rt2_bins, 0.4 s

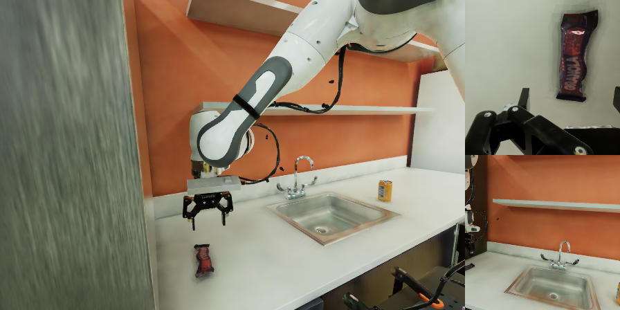R 482 350 109, 3 0 -100, 12 99 1, 84. Camera -51 478 407, 92 -37 -14, -38 -92 -4

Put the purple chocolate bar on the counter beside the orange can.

0 128 130 128 127 129 129 1
